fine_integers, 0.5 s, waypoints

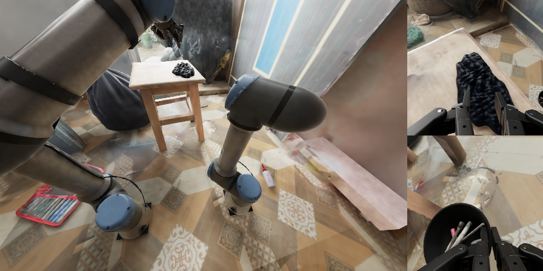R 536 -432 227, 36 51 -78, 49 -82 -31, 8. L 540 -4 651, 65 -29 -70, -41 -91 0, 34. Camera -146 -10 747, 67 -16 -72, -18 -98 5
53569,-43185,22672,-25415,-5667,-6835,784,54003,-366,65140,26992,-5830,11251,3442

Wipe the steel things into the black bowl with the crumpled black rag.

50180,-50703,9672,-25401,-6181,-6793,0,53924,-361,65231,26909,-5982,11230,3526
